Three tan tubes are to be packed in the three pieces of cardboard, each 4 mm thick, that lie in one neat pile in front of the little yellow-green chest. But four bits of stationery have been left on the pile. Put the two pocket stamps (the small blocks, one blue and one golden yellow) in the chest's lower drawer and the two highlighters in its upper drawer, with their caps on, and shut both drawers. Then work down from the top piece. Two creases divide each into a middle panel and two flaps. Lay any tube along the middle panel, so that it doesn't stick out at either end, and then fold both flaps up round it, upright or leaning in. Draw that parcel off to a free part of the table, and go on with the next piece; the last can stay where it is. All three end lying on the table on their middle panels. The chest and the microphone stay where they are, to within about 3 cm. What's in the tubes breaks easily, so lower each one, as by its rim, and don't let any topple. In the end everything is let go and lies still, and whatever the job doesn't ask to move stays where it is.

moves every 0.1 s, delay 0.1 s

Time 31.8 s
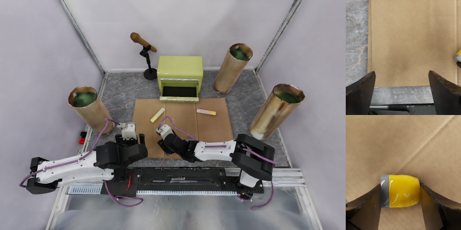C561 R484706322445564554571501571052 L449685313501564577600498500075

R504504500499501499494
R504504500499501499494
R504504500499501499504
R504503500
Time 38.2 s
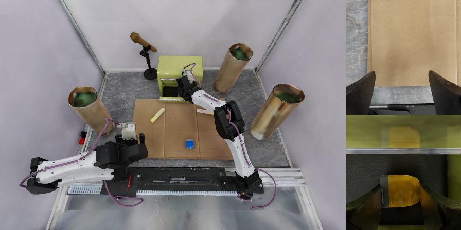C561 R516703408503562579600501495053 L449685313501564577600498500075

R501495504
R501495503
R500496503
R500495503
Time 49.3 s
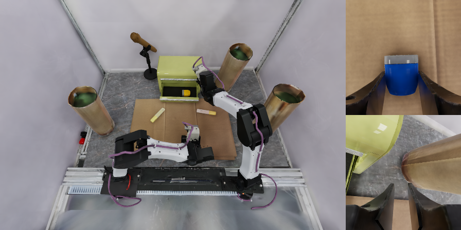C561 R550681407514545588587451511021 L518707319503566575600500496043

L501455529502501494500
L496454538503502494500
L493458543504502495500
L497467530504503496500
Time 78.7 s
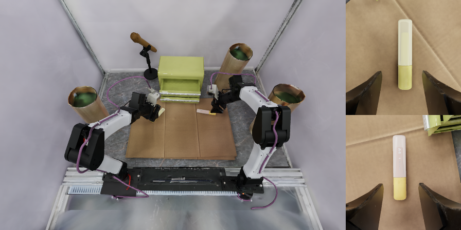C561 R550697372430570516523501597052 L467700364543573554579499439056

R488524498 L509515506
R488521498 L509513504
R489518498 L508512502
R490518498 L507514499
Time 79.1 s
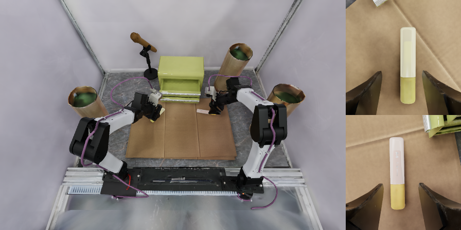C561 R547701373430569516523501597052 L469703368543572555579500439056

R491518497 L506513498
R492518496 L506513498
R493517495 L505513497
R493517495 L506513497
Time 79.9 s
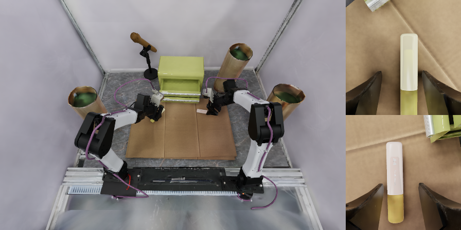C561 R545706374429569516523501597051 L470707370543571556579500439055

R496510493499500498488 L503507493499500500488
R496509493499500498488 L503507493499500500488
R496508493499500498488 L502507493499501500488
R496506495499500498488 L501507494499500500488
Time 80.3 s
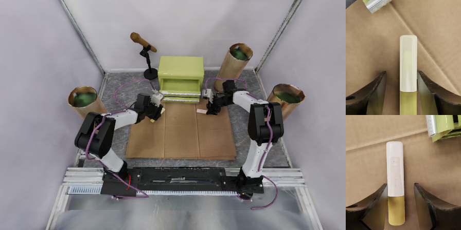C561 R545708373430570516523501597035 L471708369544570556579500439039

R497502498500500499488 L500506494498500501488
R498502497500500499488 L499506494498500501488
R499502496499500499488 L498506494497500501488
R500502496499500499488 L497506494497500501488
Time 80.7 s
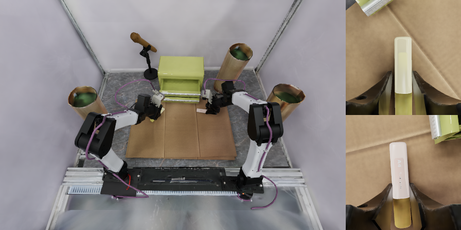C561 R544708373430570517523500597024 L472708369545569557579500438024

R500501496499500499494 L497506494497500502488
R500501496499500499494 L497506495497500502488
R500501496498500499494 L497506495497500502494
R500501496498500500504 L497505495497500501494
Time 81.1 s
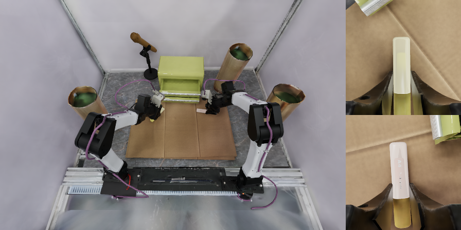C561 R544708373431570517523499597024 L472708369545569557579500438023

R500501496 L497505495497500501494
R500501496 L497505495497500501504
R500501497 L498504496
R500501497 L498504496
R500501498 L498504496
R500501498 L498504496
R500501498 L498504496
R500501498 L498504496
R500501498 L498504496
R500501498 L498504496
R500501498 L498504496
R500501498 L498504496
L499504496
R501494495497500500500 L497500491495501502500
R501487491495500500500 L495497486493501503500
R499470494497501500500 L496483483491502502500
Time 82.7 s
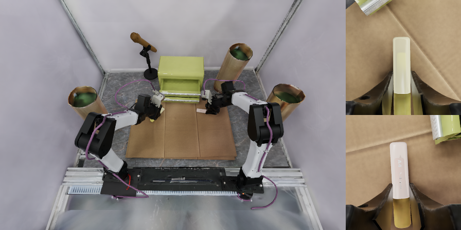C561 R544708372431571516523500597024 L472708369544570556579499438023

R496454499500502500500 L498469482492504501500
R485436504505505501500 L502449490495509500500
R475420514511507502500 L507428501501514496500
R479428521515507502500 L513430516509513493500
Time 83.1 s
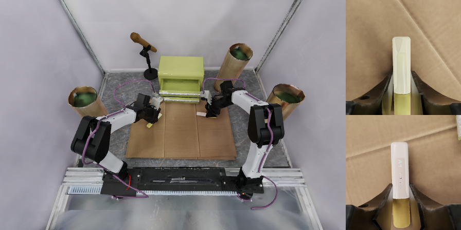C561 R541701364433574508526513596024 L468706356539585536577492436023

R476427527515509502500 L516417531515515489500
R487448527513508502500 L517431533518512489500
R482442529513511502500 L519420539518515488500
R487450527513508502500 L518433538519512489500
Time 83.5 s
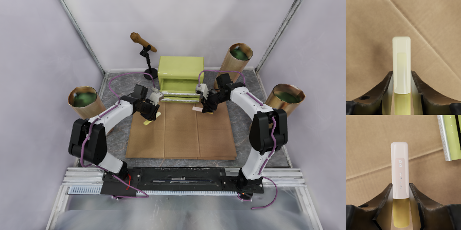C561 R535690365434574513531512594023 L468694356544585529570488430023

R480440539514511502500 L519427550519515489500
R485446539516509503500 L518443547519512490500
R479442548515513503500 L518438557518515491500
R485460539513510502500 L516447547518512491500
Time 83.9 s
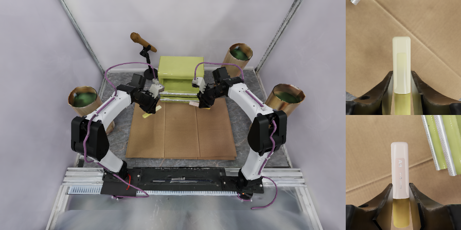C561 R530679369435574519538510592023 L469684361547585524563486424023

R484463546512511502500 L517445557519512490500
R484469549511511501500 L517448560520512490500
R489473546510510501500 L516453555520510491500
R487472548511510501500 L517453560521511491500
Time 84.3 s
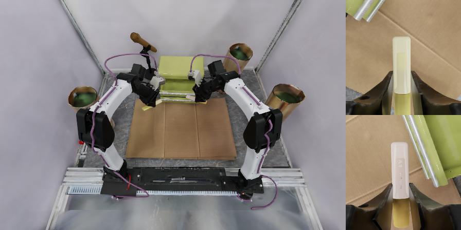C561 R524675377438574525546509588023 L470678371550584520557485419023

R491474537510508502500 L515457548520509491500
R487469547513508503500 L516453555522509490500
R483468553515509504500 L515455557524508490500
R479466562516510504500 L516454561525509490500
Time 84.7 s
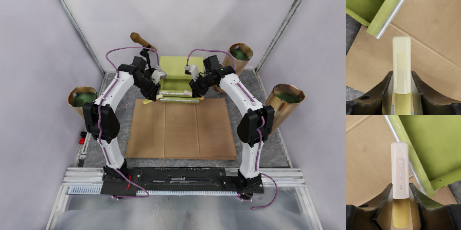C561 R521673383441575528552509585023 L470675377551585517552486416023

R482469554515508504500 L516456556524508490500
R488482547514506503500 L515459546523506490500
R494494540512505502500 L513462536521505490500
R497501538512504501500 L512462532521504490500
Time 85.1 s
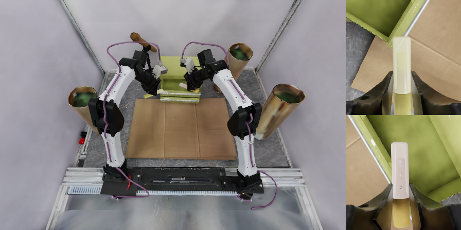C561 R517674393442575533556507582023 L471674383551584517549487414023

R497503539513503502500 L513461534522503490500
R497500538515502503500 L513461535522503490500
R498504539515502503500 L513461536522503490500
R499506538515502503500 L512463535522503491500
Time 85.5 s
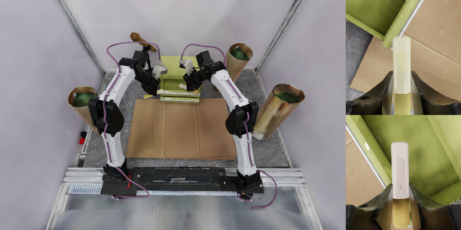C561 R516676395442574534557507582023 L472672383553583518548488413023

R501511534513502502500 L510469531519502492500
R503514532511502501500 L508478525516501494500
R504513531511502500500 L507482521513500496500
R505516530510502500500 L505484518511500497500
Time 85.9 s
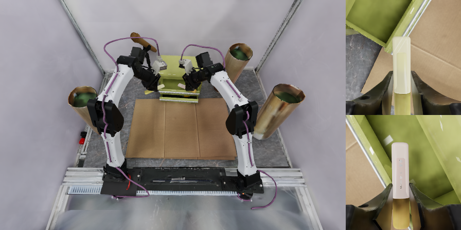C561 R514678397440572535556507582023 L473668388558578524546493411023

R505516529509502499500 L504487513509500498500
R507520527508502498500 L502489510507500498500
R508523526507503497500 L501493506505500499500
R509526526507503497500 L500497503
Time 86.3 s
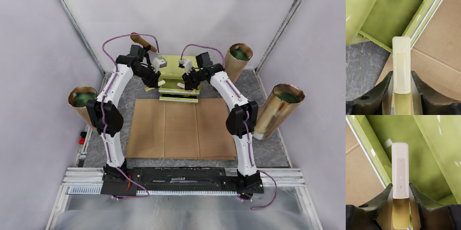C561 R513677398438570536555507583023 L474665391559575530545500411023

R510527525506503497500 L500502500
R510527523505503496500 L499506499
R510527522504503496500 L499506498
R510527522504503496500 L499506498
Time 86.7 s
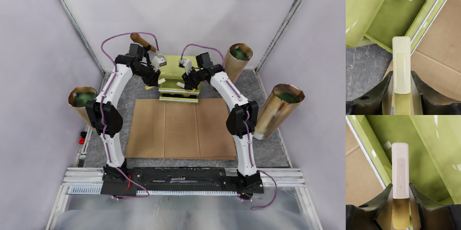C561 R513677398437568537555506583023 L474664392560574531545501411023

R510527522504503496500 L499506498
R510527522504503496500 L499506498
R510527522504503496500 L499506498
R510527522504503496500 L499506498
R510527522504503496500 L499505498
R510527522504503496500 L499504499
R510527522504503496500 L500503499
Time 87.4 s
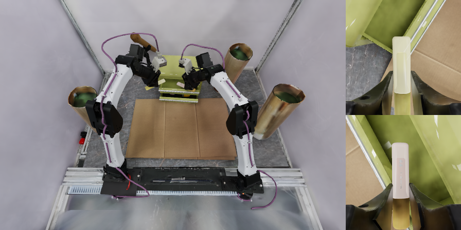C561 R513677398437568537555506583023 L474664391560574531545501411023

R510527522504503496500 L500503499
R511527522504503496500 L499502500
R511527522504503496500 L500501500
R500500500500500500500
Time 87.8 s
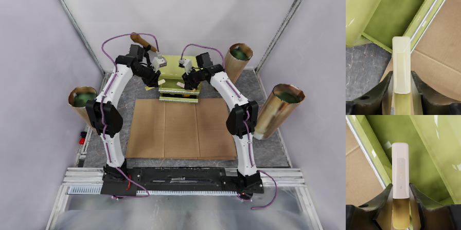C561 R513677398437568537555506583023 L474665391559574530545500411023

hold
R501501501
R504501504
R504498504
R504496504
R504492505
R504488506
R505485510506497497500
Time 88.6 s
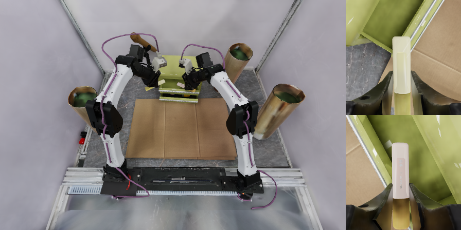C561 R513677397438570535555508583023 L474665391559575530545500411023

R505482516511495496500
R506480520517491494500
R508480523520488493500
R508481523520488493500
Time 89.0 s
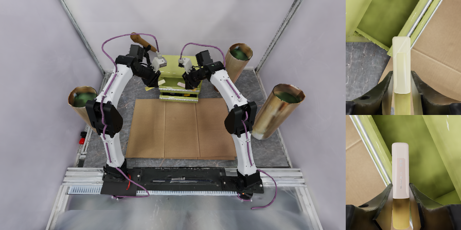C561 R514676397439572534550502586023 L474665391559575530545500411023

R507480526521489494500
R504480524519493496500
R503480523516496498500
R502480523515498500500
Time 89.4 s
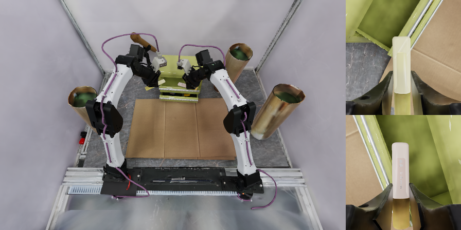C561 R515676398440573532542495591023 L474665391559575530545500411023

R503480523514499500500
R502480522513499501500
R501480522513500501500
R500481520512500502500
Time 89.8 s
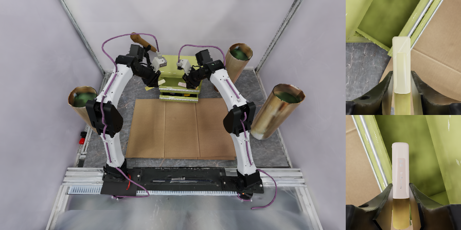C561 R515675399440573534541491591023 L474665391559575530545500411023

R500482517510500502500
R499484515509500503500
R500486512507500503500
R500493507504501502500
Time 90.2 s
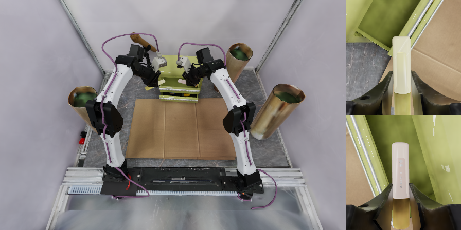C561 R515672403439569539540485590023 L474665391559575530545500411023

R500497502
hold
R500501496
R500501495
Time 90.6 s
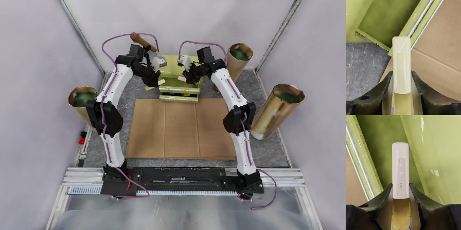C561 R515671405439568541541483590023 L474665391559575530545500411023

R500499495
R500493497
R500493497
R499493497
R500493497
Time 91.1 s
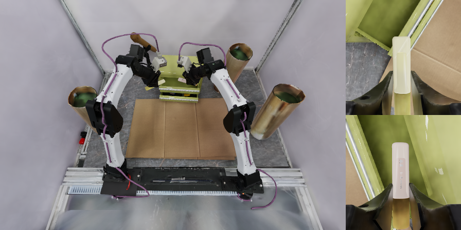C561 R515672404439569540541484590023 L474665391559575530545500411023

R500495497
R500499498
R499503498
R499505499
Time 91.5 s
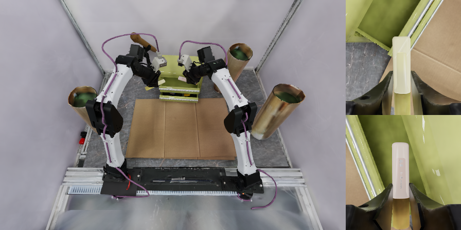C561 R515670404439568541541483589023 L474665391559575530545500411023

R499505499
R499507500499499500500
R498510501499498501500
R497515503499497502500
R495516506501495503500
R495514510502495504500
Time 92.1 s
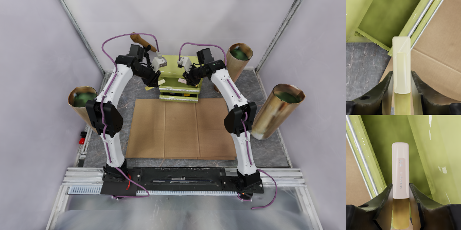C561 R515674403439569538541486590023 L474665391559575530545500411023

R496514512503496504500
R498515512503497503500
R498521511502498502500
R498520507501500502500
